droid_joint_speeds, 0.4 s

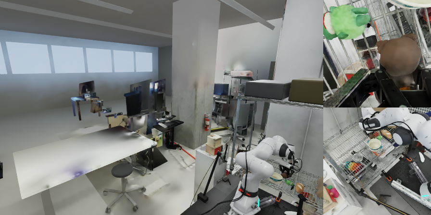R joints -1 69 -3 -59 0 126 12, 752 -43 -6, -5 -3 -100, 25 97 -4, 37. Camera -1171 -425 1085, 59 77 -24, 79 -61 0

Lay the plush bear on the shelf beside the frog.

[0.01, 0.00, -0.01, 0.01, 0.01, -0.01, 0.00, 0.29]
